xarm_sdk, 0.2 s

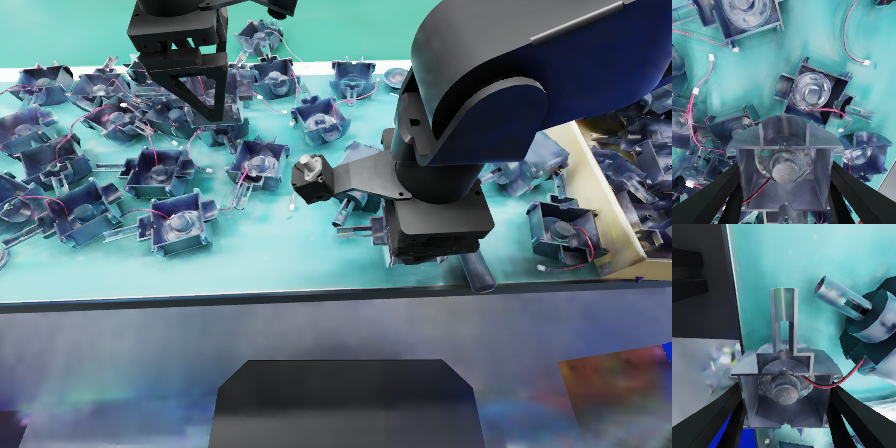R 366 -48 50, 0 0 -100, 100 5 0, 58. L 511 161 103, 0 -1 -100, -98 -18 1, 58. Base. Camera 219 27 316, 51 -1 -86, 0 -100 0
right.set_servo_cartesian([366.4, -47.9, 50.1, -180.0, 0.1, 93.1])
right.set_gripper_position(492)
left.set_servo_cartesian([510.9, 160.8, 102.9, 179.7, -0.5, -79.8])
left.set_gripper_position(490)
base.move(0.0, 0.0, 0.0)

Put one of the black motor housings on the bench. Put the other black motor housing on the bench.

right.set_servo_cartesian([368.4, -46.4, 49.0, -180.6, -0.3, 93.3])
right.set_gripper_position(146)
left.set_servo_cartesian([510.9, 160.8, 102.8, 179.6, -0.5, -79.7])
left.set_gripper_position(143)
base.move(0.2, 0.0, 0.0)
